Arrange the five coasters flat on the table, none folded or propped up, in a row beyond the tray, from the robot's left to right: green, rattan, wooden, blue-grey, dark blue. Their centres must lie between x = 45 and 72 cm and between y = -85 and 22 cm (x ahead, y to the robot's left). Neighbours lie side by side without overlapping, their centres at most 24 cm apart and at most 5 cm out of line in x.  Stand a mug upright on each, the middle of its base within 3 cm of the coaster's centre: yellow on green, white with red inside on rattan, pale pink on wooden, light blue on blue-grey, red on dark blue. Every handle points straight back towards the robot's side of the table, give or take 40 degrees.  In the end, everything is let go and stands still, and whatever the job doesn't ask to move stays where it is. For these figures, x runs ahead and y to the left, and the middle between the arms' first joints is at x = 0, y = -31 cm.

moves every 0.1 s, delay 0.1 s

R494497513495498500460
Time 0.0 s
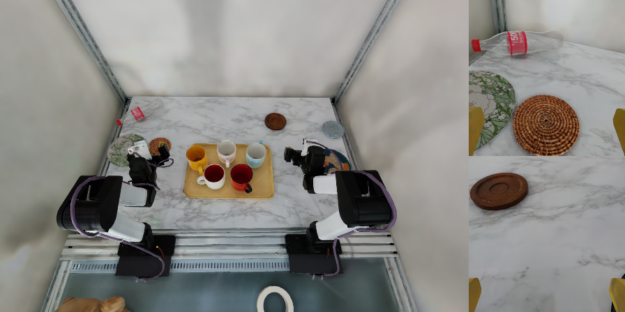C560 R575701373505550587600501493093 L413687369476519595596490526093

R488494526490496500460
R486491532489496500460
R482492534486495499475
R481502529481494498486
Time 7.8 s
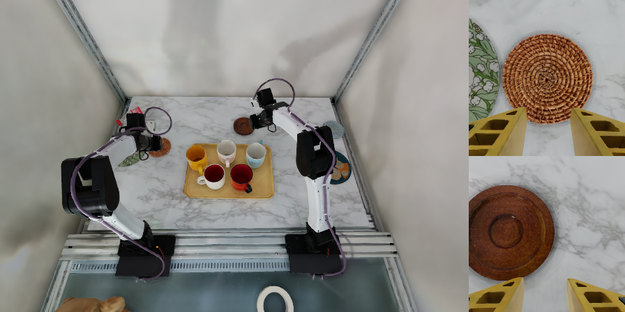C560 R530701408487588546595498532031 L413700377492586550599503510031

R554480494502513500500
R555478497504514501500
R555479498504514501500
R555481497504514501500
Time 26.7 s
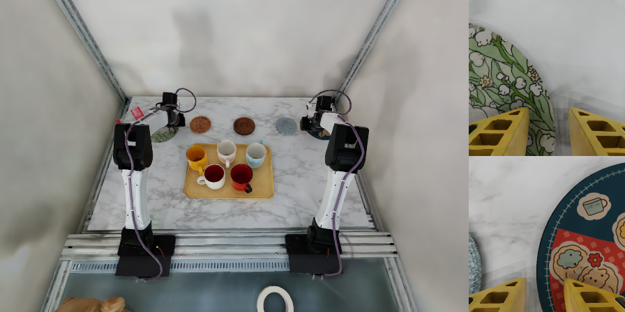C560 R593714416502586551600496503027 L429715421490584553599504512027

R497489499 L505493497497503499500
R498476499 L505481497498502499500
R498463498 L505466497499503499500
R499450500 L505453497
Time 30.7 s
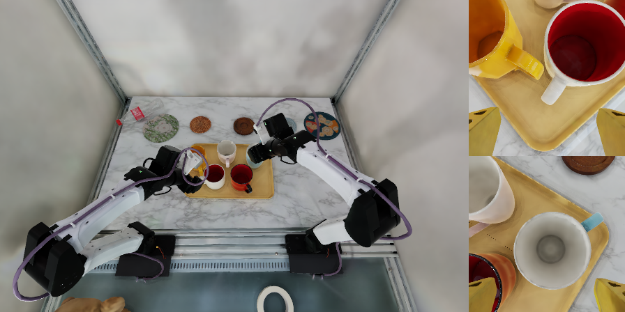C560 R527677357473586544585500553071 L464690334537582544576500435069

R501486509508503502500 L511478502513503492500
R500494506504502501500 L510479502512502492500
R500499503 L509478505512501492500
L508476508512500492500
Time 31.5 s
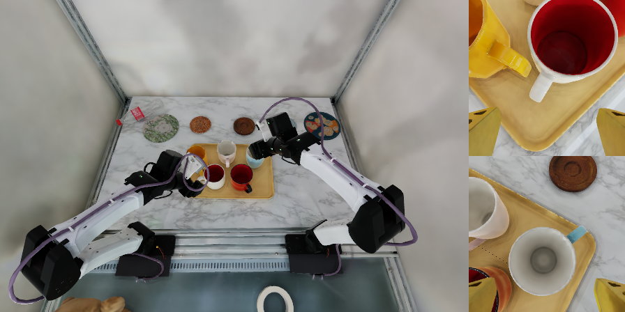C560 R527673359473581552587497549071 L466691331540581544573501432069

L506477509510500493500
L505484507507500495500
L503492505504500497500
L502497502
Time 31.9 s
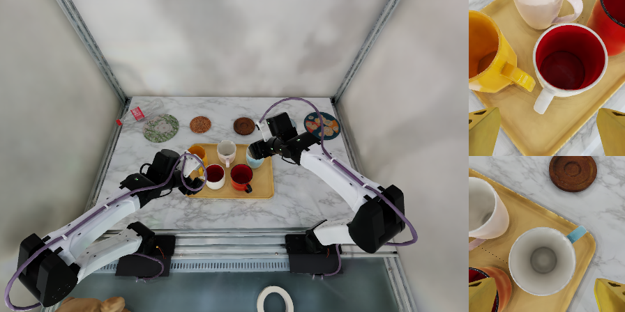C560 R527673359473581552587497549071 L467685333544574550573503432069

hold
hold
hold
hold
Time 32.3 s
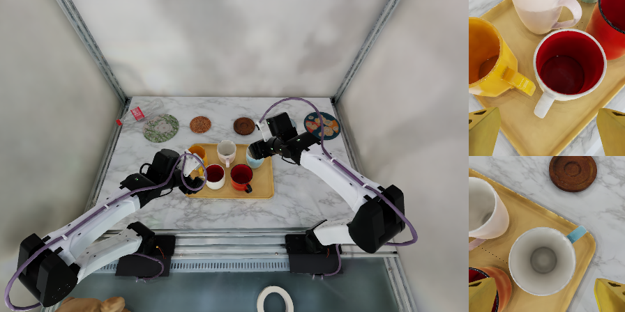C560 R527673359473581552587497549071 L468685334545573551573503432069

R501503510498504503500
R502505521496508506500
R503507534495513510500
R504504545495517513500
R503499550496519516500
R501496551496519517500
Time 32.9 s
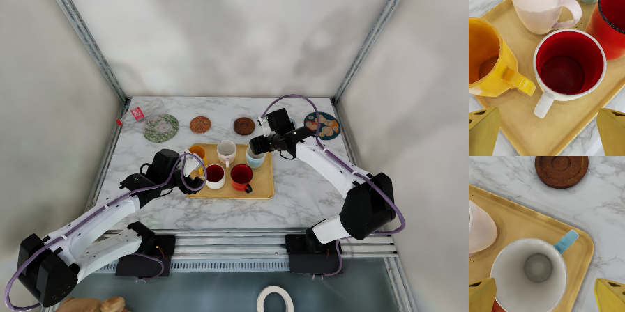C560 R529678367476584549593504538071 L468684334545573551573503432069

R500498550496518517500
R501501548495518517500
R501514540496515515500
R500525532497512512500
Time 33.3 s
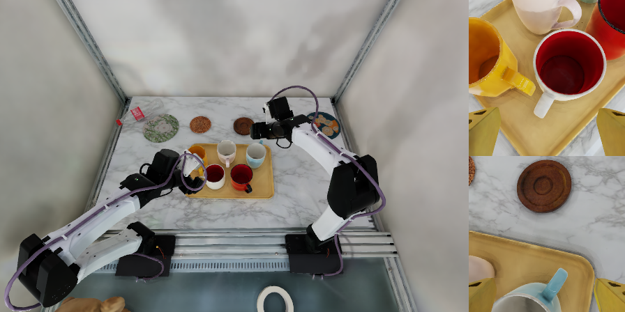C560 R530680381475583550597517519071 L468684334545573551573503432069

R499527524498509510500
R498534518499505507500
R499541514499503506500
R501542510499502504500
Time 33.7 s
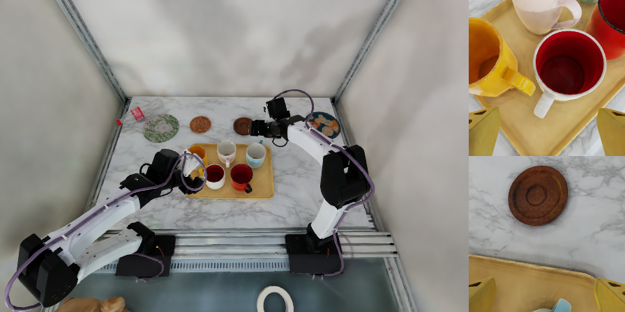C560 R529688386473582550596524511071 L468684334545573551573503432069

R499537513500502503500
R497529516501502503500
R497521517502501504500
R498517514501501503500
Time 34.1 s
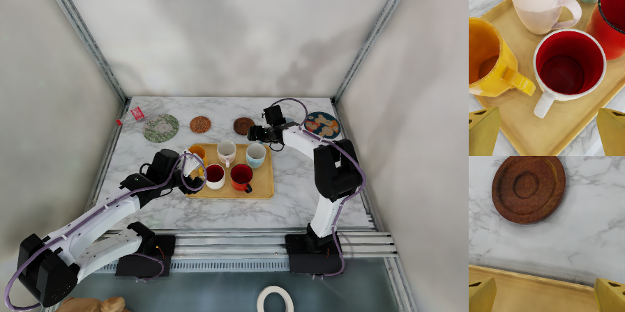C560 R528699389473583549596525510071 L468684334545573551573503432069

R499511510
R500508507
R501506506
R501506505
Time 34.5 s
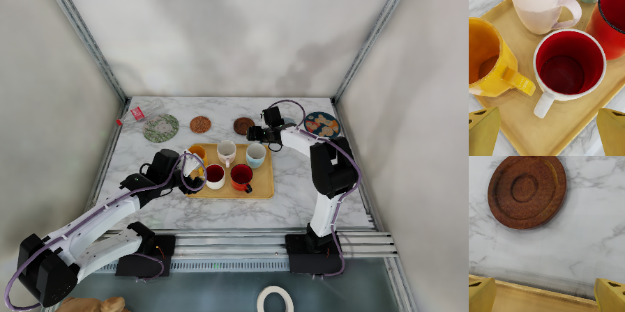C560 R528701390473582550596526510071 L468684334545573551573503432069

R500506506499499502500
R499506506499497502500
R502505507499493502500
R505500508501489501500
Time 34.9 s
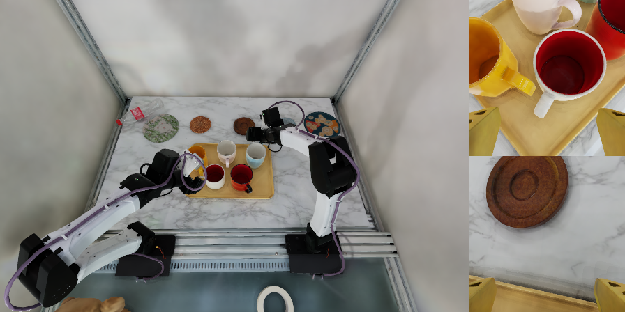C560 R527702390472583549596526511071 L468684334545573551573503432069

R512498508502486501500
R517498505501484500500
R519499501501483499500
R519500497500482499500
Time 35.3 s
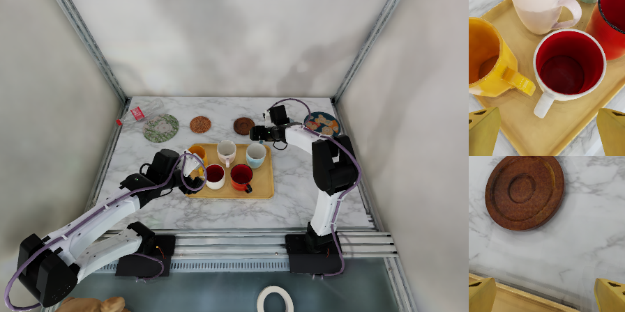C560 R531702393466581548594527520071 L468684334545573551573503432069

R514502492499480498500
R511502488499479498500
R505502485499478498500
R501503483499478498500
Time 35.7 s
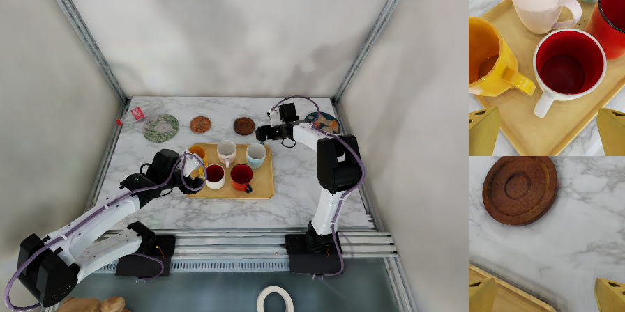C560 R536701393461580545590524535071 L468685334545573551573503432069

R500503482498478498500
R500503482498478497500
R505503483498478497500
R508504483498478497500
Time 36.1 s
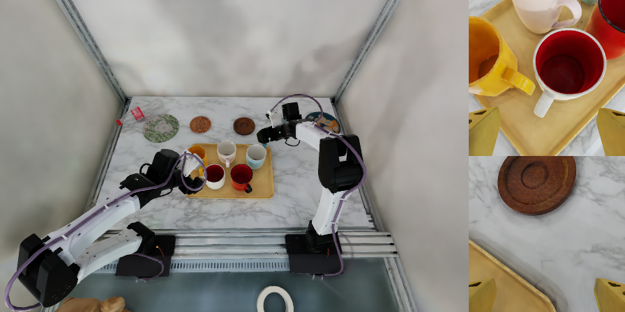C560 R536700391455580540583520552071 L467685334545573551573503432069

R512505479499477498500
R513506474499477498500
R513506466499476498500
R513505459499475497500
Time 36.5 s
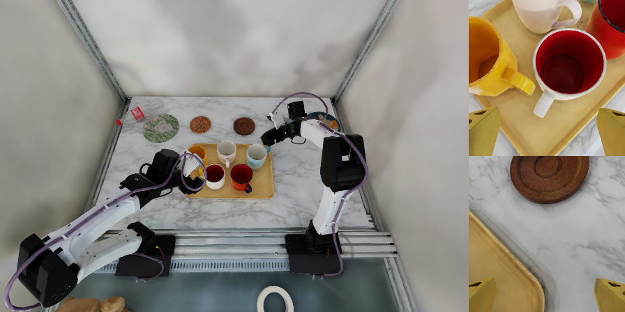C560 R540700389451580535572515567071 L467685334545573551573503432069

R510503452499475498500
R508499447500474499500
R503492449502474500500
R499488454504474500500
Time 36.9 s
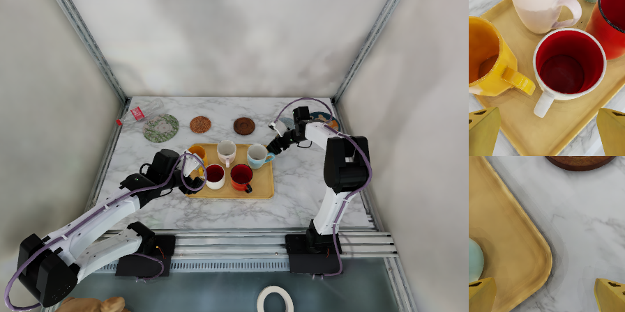C560 R544703380449582526557510582071 L467685334545573551573503432069

R495489463503477501500
R493491469501480502500
R498483474499486503475
R504473476497491503475
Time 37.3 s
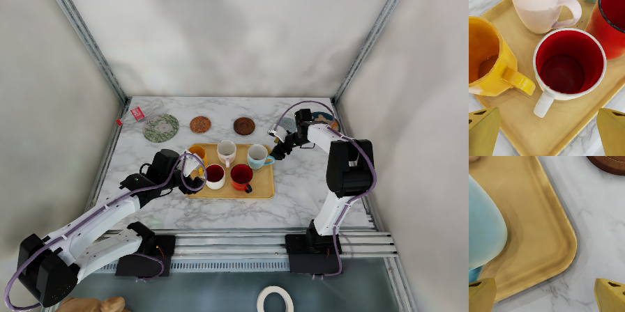C560 R543702374447582521540502592065 L467685334545573551573503432069

R509461479497495504486
R513451484498497504500
R508449479499496504500
R500452470499494503500
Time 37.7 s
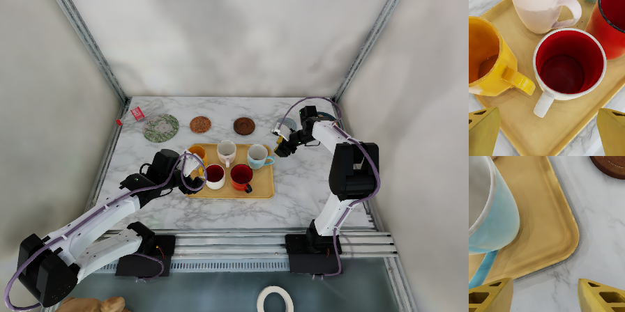C560 R547694372447582519536501593046 L467685334545573551573503432069

R491462461498493503500
R486470462498492503500
R485478465498493503500
R484487465496493503500
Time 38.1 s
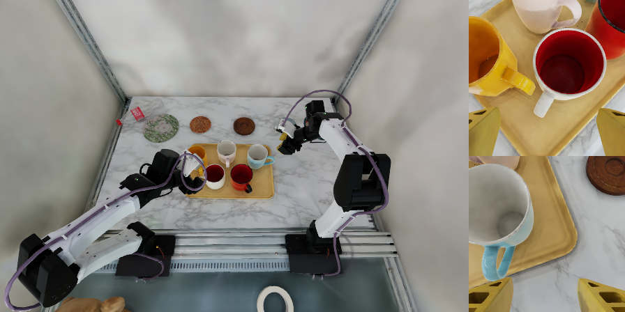C560 R546683368446581522533496594046 L467685334545573551573503432069

R487492466495494503500
R489492470496495503500
R490492472496495502500
R492492475496496502500
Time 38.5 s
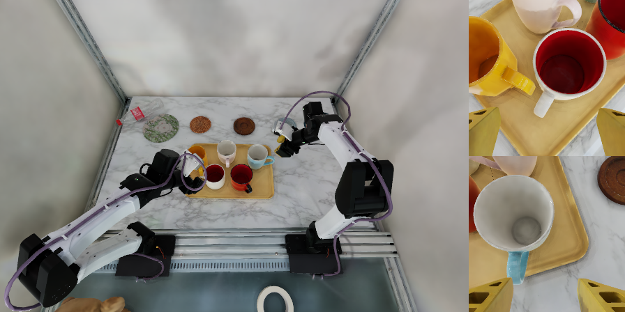C560 R543681363446581521529495596046 L467685334545573551573503432069

R492492476496496502500
R493494475496496502500
R493494474495496502500
R494495476495496502500
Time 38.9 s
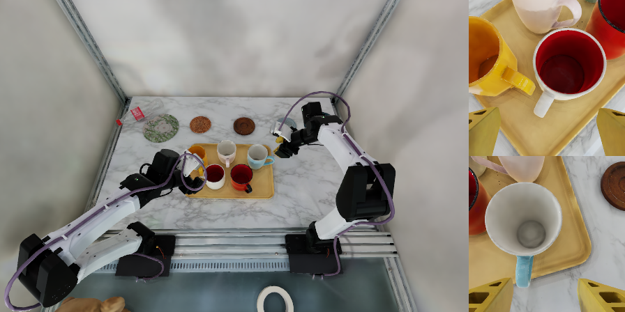C560 R542680362445581521527493596046 L467685334545573551573503432069

R495495478495497502500
R496497479495497502500
R496497480495497502500
R497497480495497502500
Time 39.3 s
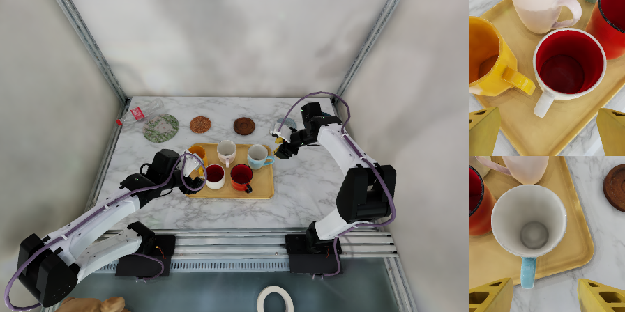C560 R541680361445581521526493596046 L467685334545573551573503432069

R497496481495497502500
R497497483495498502500
R497498487496498502500
R497500491497499501500
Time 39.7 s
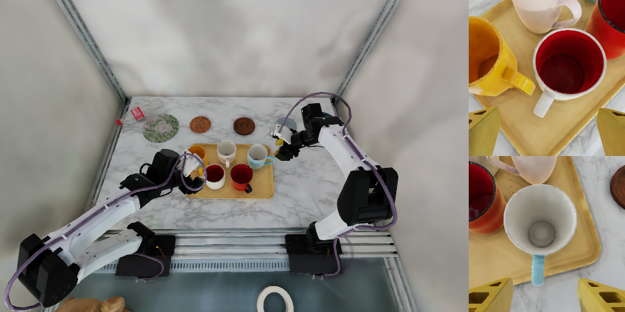C560 R541679358444581518525496597046 L467685334545573551573503432069

R498500495
hold
hold
hold
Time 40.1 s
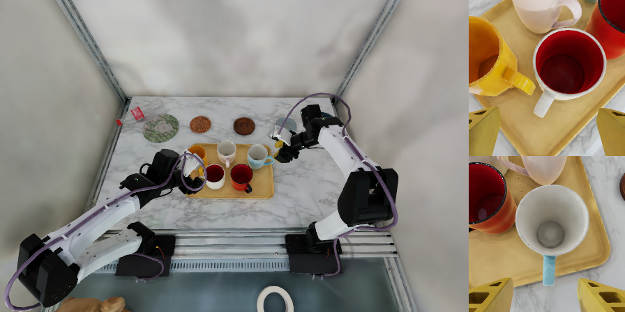C560 R540679355443581516524498597046 L467685334545573551573503432069

hold
R501499502
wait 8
R501515502500502500500 L497515500498503502477
R502530502500503500500 L495530499496506505477
R502533501500504500500 L495531499495507505488
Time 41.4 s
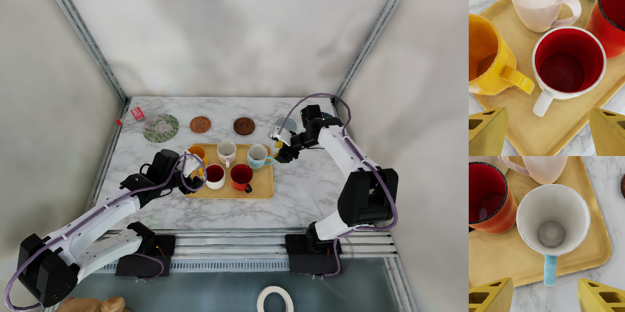C560 R540681355443581515524499597046 L467687333545574549573502431052

R499536507502504500500 L499534503497508505500
R496537513505504500500 L503533507499510504500
R497532514505504500500 L505527508501509503500
R494529515504503500500 L508520510502507501500
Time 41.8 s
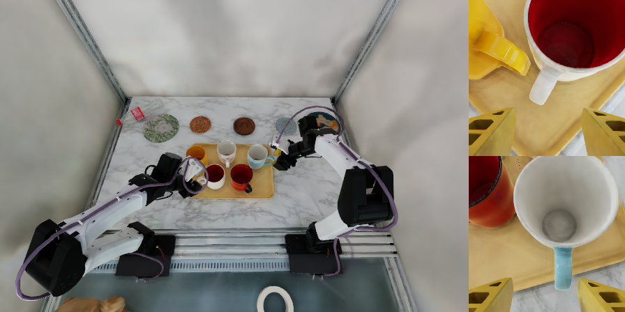C560 R541691352444581515527502596046 L465699332542581540569500428046

R490526517504502499500 L512512514505505499500
R491522513502502499500 L511507513505504498500
R495518509 L508504509504504499500
R500514508 L506499507504503499500
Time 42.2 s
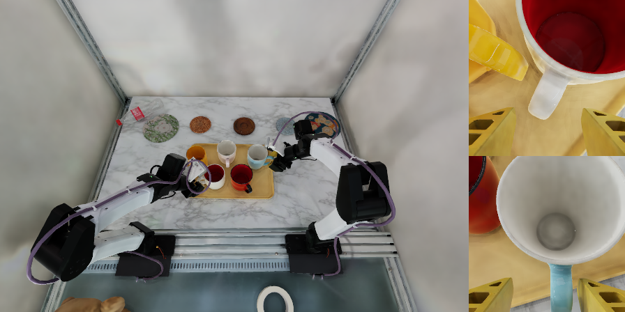C560 R538695355443580517528500596046 L466704334542582539568500427046

R502513507 L505499505503503499500
R502514506 L504500504503503500500
R502512504 L503501503502503500500
R502508503 L504501500502503500500
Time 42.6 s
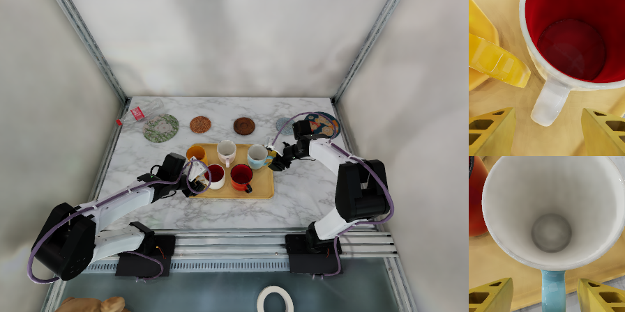C560 R538697356443580518529499596046 L467704335543581541567501426046

R501503502 L505501497
L507501494500502500491
L509501491500501500491
L509500492500499500484
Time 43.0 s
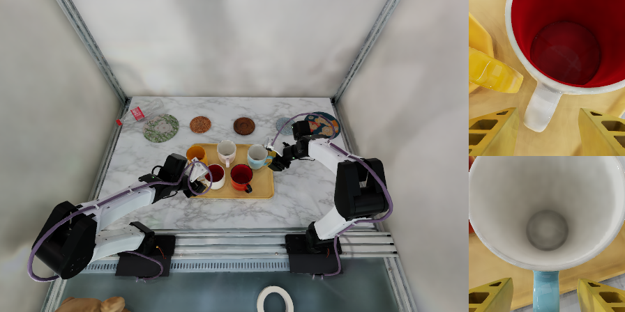C560 R538698357444581519530498595046 L469704334544580540565502424040

L508500493500498500489
L508498495500496500494
L507498496501495500500
L504498498501495500500
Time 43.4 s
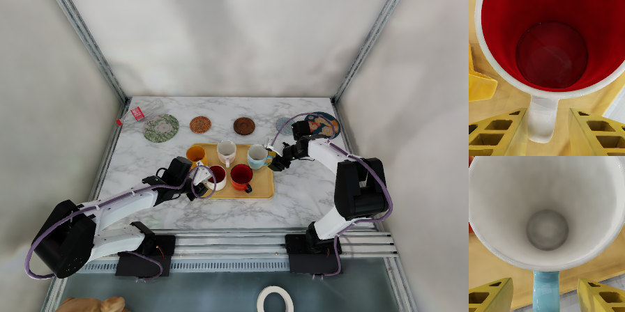C560 R538699357444581519530498595046 L472705331545580538562502422027

L500498501501495500500
L497498503501495500500
L497498503501495500500
L497498503501496500500
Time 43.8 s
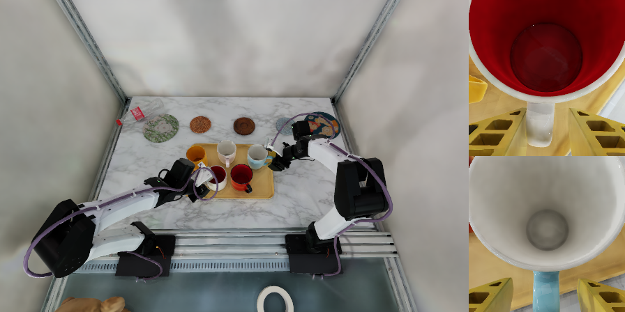C560 R538699357444581519530498595046 L474705330545580538563502422026

R500500499500500500460 L497498503501496500473
R500500499500500500460 L498498502501497500473
R500500499500500500475 L499498501501498500486
R500500499500499500489 L499498501501498500486
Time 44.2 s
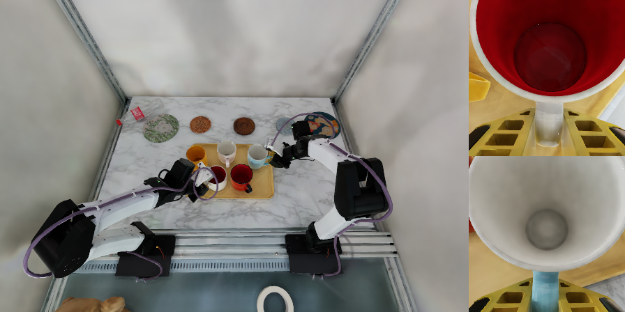C560 R538699357445581519530498595011 L473705330544580540564502423014

R500500499500499500489 L499498501500498500486
R500500499500500500489 L500498501
L500498501
L500498501
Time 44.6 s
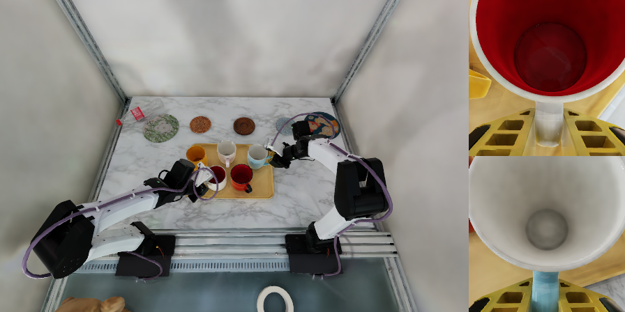C560 R538699357445581519530498595011 L473705330544580540566502424015

R500496499 L500487501
R500492499 L500476501
R500480499 L501463502
R500468500 L505451505
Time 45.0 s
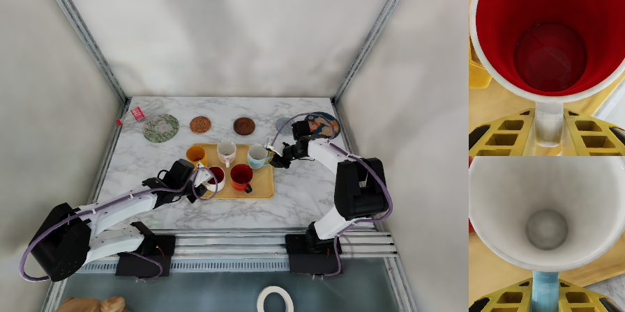C560 R538699357445581519530498595011 L471704329541583539566502425015

R499456500 L508443508504501496490
R498445503503499502490 L509440509505502496490
R496447506505499503490 L508451507504502496490
R495453506507499504490 L507462505503502497490
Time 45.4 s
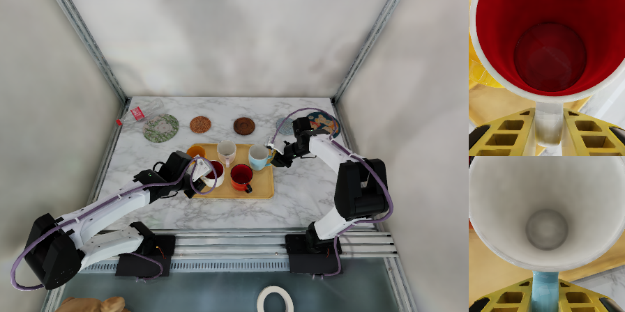C560 R539694355447584514531503595011 L471691329541583539567502425015

R496463504507499504490 L506471504503502497490
R496468503506499504490 L506473504503502497490
R496467505507499504490 L509470507505502496490
R495465508508499504490 L510467509506502494490
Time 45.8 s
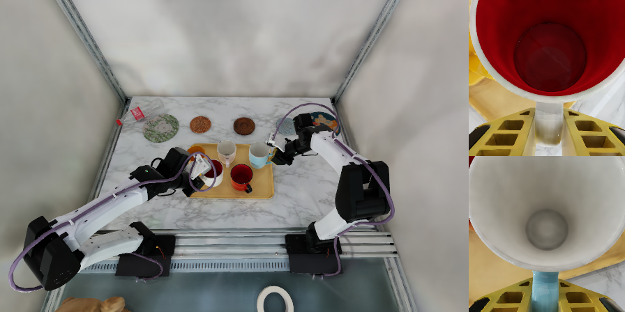C560 R539691354448584513531505595011 L470688328539585536566502425015

R495464509509499504490 L511466510507502494490
R495465510510499504490 L511468510507502494490
R495467509510499505490 L511472510506502494490
R495468509509499505490 L511474510506502494490
